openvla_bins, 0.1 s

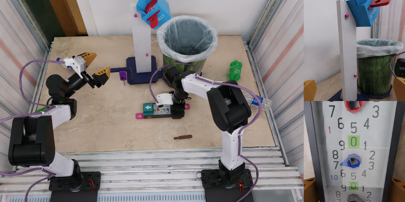R 106 37 1064, -11 49 86, -6 -87 49, 68. L -197 -148 860, 73 -66 18, 67 64 -38, 81. Camera 967, -1 -49 -87

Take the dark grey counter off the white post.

128 128 128 128 128 128 73 128 128 128 128 128 128 222
